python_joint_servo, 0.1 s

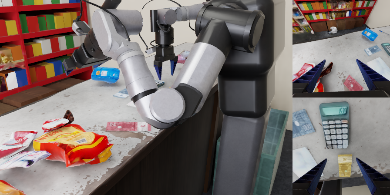R joints -80 -61 67 -99 -90 87 -24, 371 -190 61, 0 0 -100, -16 -99 0, 97. L joints -14 46 29 -131 60 88 82, 439 309 208, 77 -25 -59, -27 -96 4, 103. Camera -203 936 470, 48 -79 -39, -85 -52 1
right.servo_j([-1.403, -1.062, 1.166, -1.720, -1.572, 1.514, -0.424])
right.gripper.move(0.097)
left.servo_j([-0.253, 0.801, 0.500, -2.282, 1.048, 1.533, 1.439])
left.gripper.move(0.103)

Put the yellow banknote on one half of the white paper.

right.servo_j([-1.374, -1.133, 1.161, -1.907, -1.571, 1.497, -0.319])
right.gripper.move(0.090)
